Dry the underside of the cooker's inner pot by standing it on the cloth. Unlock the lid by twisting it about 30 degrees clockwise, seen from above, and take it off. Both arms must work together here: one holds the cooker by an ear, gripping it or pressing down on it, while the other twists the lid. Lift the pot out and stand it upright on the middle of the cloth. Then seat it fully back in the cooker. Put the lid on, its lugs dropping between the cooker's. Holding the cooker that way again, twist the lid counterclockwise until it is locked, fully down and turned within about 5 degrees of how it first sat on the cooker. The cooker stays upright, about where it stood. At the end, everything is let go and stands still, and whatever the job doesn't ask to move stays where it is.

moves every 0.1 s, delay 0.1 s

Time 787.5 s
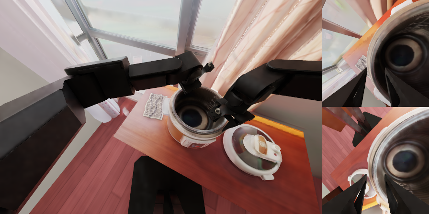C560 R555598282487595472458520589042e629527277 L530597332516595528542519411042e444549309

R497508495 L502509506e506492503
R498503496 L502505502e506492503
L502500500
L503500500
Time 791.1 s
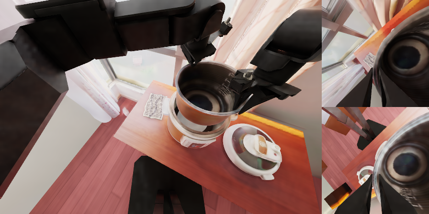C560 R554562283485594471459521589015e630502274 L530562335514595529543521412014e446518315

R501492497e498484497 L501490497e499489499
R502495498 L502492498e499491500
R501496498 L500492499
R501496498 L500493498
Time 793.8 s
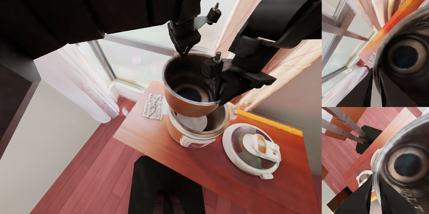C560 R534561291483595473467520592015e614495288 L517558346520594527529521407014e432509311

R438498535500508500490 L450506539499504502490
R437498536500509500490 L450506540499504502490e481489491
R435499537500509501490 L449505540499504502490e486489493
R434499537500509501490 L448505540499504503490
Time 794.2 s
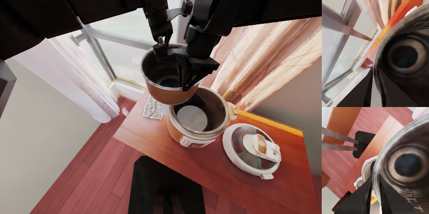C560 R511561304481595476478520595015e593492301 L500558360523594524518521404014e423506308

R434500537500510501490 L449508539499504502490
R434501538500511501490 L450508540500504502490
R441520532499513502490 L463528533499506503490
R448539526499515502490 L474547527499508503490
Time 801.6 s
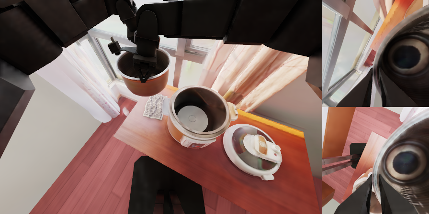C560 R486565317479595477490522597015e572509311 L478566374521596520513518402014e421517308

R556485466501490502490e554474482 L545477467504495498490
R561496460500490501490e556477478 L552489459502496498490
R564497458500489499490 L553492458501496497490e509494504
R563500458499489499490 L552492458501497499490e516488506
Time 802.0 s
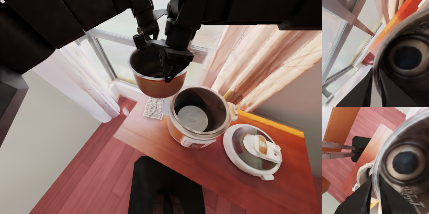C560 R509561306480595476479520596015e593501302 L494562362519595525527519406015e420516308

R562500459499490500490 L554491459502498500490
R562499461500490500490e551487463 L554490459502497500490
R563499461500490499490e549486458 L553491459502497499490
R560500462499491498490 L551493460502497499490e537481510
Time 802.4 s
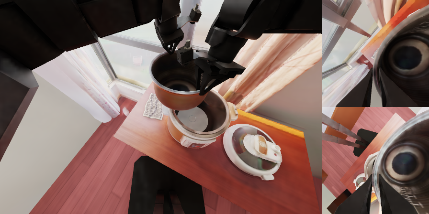C560 R533560293482595474467519592015e614500289 L512561347515595526537519409015e430514311

R555501464499491500490 L547496462502497500490e540477508
R540501470498493501490 L535492472503499501490
R529499479499495500490e518488474 L528492480503500500490
R514500488500497499490e505487488 L514493490e513484500
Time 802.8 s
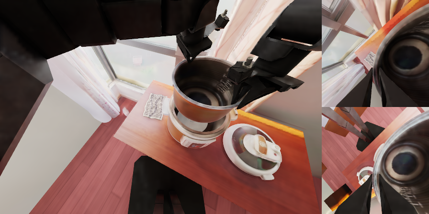C560 R553560283484594471459520589015e629498275 L528562335513596527543519412015e443510314

R506500493 L508492497502502499490e507484499
R500501494 L502490500502502500490
R500501495 L502494500
R500501495 L502493500
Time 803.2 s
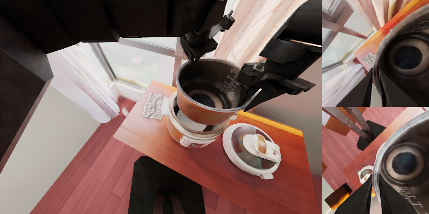C560 R554560283485595472459520589015e629496273 L529561334514595527543519412015e446507314

R500501495 L502493500
R500500496 L502494500
R500500497 L502495500
R500500497 L502495500
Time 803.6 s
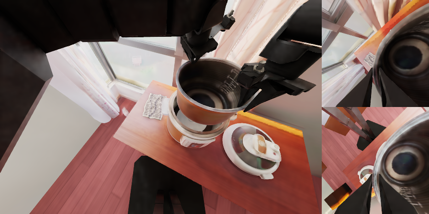C560 R554560282485595472459519589015e629496273 L529561334514595528543519412015e446507314

R500500497 L501496500
R500500497 L501496500
R500500498 L501497500
L501497501
L501497501
L501498501
L501498500
L501498500
L501498501
L501498501
L501498500
L501498500
R500511499 L500510499
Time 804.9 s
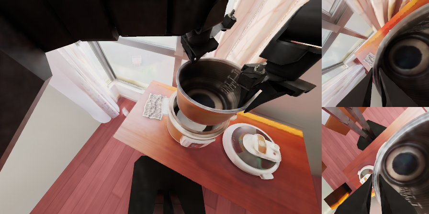C560 R554560282485595472458520589015e629497273 L530560334514595528542520411015e446507314

R499523499 L500522499
R498529497 L497534498e504507501
R497528498 L495540497e505507502
R496524499e496512509 L494535499500499503490
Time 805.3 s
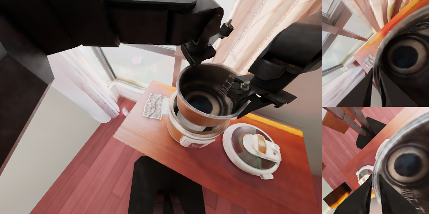C560 R554573281486595472458520589016e629503276 L531570333516594529541520411014e447510314

R497522502e496510508 L494533500
R498522502 L495535499
R498524502 L495537499498499502490
R498527504 L495539502
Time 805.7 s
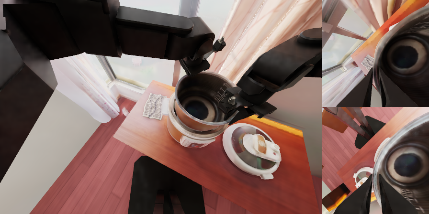C560 R554583281486595473458519588016e628509278 L530580333516594529541520411014e448514315

R498527504 L495539503
R498518504 L495530502
R498514505 L494525503
R498514506 L495525503
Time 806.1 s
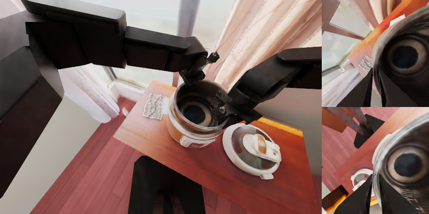C560 R554590281486595472458520588016e628515280 L531587333516594529540520411014e449519315

R498515505 L494527503
R498512505 L494523502
R498508506 L494519502
R498507506 L494517502
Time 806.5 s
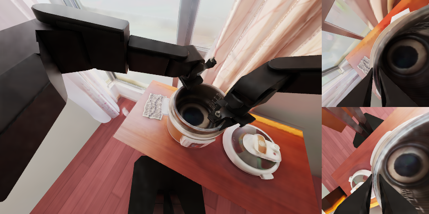C560 R554596281486595472458520588016e627518281 L531593333516594528540520411014e450523315

R498506506 L494516502
R498506506 L494517502
R499507506 L495517502
R498507506e499509501 L494517502
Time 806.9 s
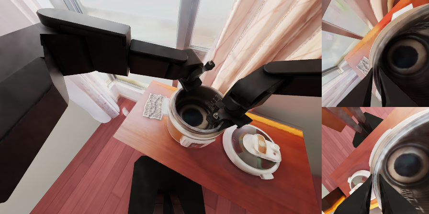C560 R554599281486595472458520588016e627520281 L531596333516594528540520411014e450524315

R498503505 L494514502
R498500506 L494511502
R499499506 L495508502
R499499506 L495508502
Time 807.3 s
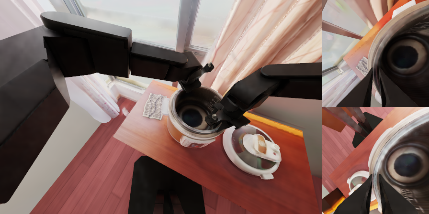C560 R554600281486595472458520588016e627522281 L531598333516595528540520411014e451525315

R499499506 L495508502
R499498506 L494508502
R499498505500501500526 L495506502499499501529
R499498504500501500526 L496504501499499501529
R500498505501501500522 L496503500499499501524
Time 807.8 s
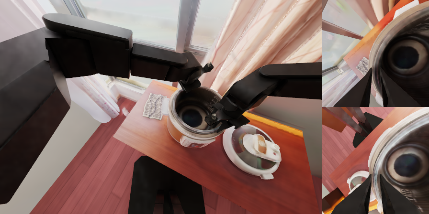C560 R553600281486594470457521588038e627522281 L530598336515594530543521412039e451526315

R502499506502502500505 L499501494499501500506
R502499505 L499501494
R502499504 L500500496
R501499503 L499500497
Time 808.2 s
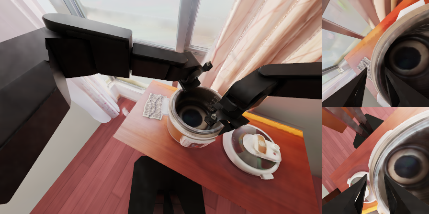C560 R553600280485594470457521588040e626522281 L530598335516594530542521412041e451526315

L499500498
hold
hold
hold
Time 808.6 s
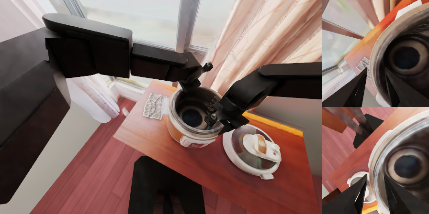C560 R553600281485594470457521588040e626522281 L530598335516594529542521412041e451526315

hold
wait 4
R502488504 L498488496
R504477507 L496477493
R519471501502503500540 L488471490505505499500
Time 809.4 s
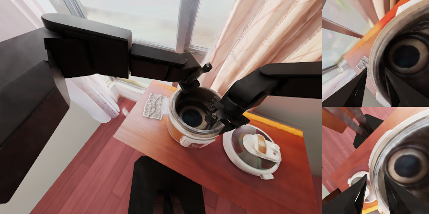C560 R554597282485594470458521588040e629520278 L528597333514595528542520411041e448524314

R533472491502506500540 L480469490511508497500
R547481473501509500540 L468480487516513496500
R551490467503510500526 L462493482518516496500
R555498466503512500515 L458501478518516497500e449503485
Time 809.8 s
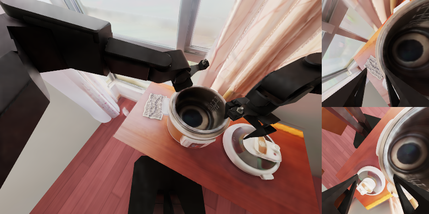C560 R574590275483596478471517594096e640513255 L515588330527583549528542414041e432520311

R555502470502513501505 L459501478518516497500e448507482
R555508481503518501500 L464506476516516496500
R557513489504524500500 L466514473515516498500
R562517498505527500500 L475514476516515498500e460527476
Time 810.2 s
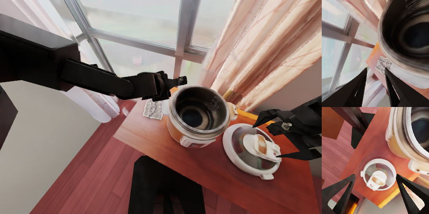C560 R593592268478597488491511599098e647510229 L503589325543566562513563423041e416524305

R563519502505527500500 L482514479516514497500e462534473
R563522503504526499500 L487517483515513496500
R562525501503526499500 L492509490518514496500
R548535499501521500500e500493505 L492513491518514497500e478527476
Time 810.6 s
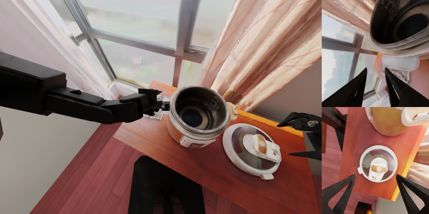C560 R616600271475597507526500596098e647507215 L500591317563544564502582442041e404535296

R536545499500516499500e501498522 L489520491517512498500e476534470
R513546495497507499500 L488521494517510497500
R496540505 L493514497520512496500
R489534499497499501500 L495517497520512497500e493525482
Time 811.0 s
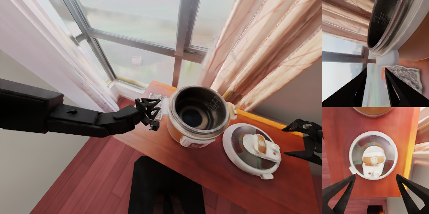C560 R624617273477597513541497591098e647508222 L498597310581519556497596472041e397547287

R492531493496499501500 L494524493518512498500e494529479
R497517495 L492521497516509498500
R499508495 L494515502517508499500
R499503497 L497509505513506498500
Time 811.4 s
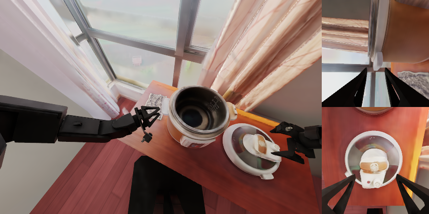C560 R623622273477597512541498591098e648511228 L496603305589505545498600493041e396553283

R499502497 L499510503508504499500
R499502497 L504505502505503499500e503509497
R499502497 L505500504e502506497
R499502497 L505497505
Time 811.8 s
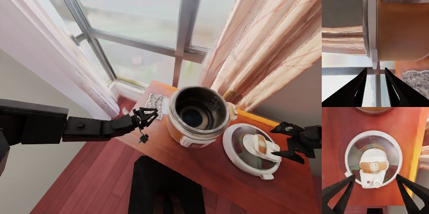C560 R623622273477597512541498591098e648511228 L495606305591502542499600498041e396556281

R498502498 L504497504
L504497504
L504497504
L504498502
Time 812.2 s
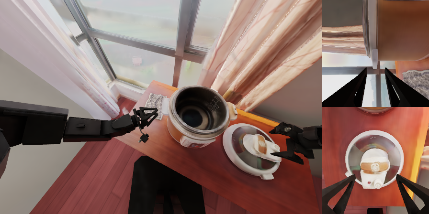C560 R623623272477597511540499592098e648511228 L495606306591501542499600499041e397556281

L503498501
hold
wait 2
R497509500 L508499503
R493518501500499500500 L515499507500501500500
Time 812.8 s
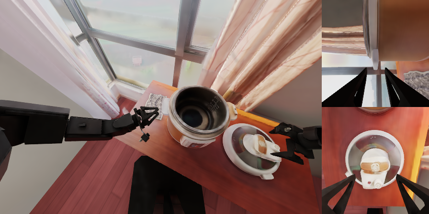C560 R623624273477597512541499591098e648512230 L496606306591501542499600500041e398557282

R493515499 L513498506
R495511500 L511497508
R499510502 L510499510
R500509499 L510497509500500500500
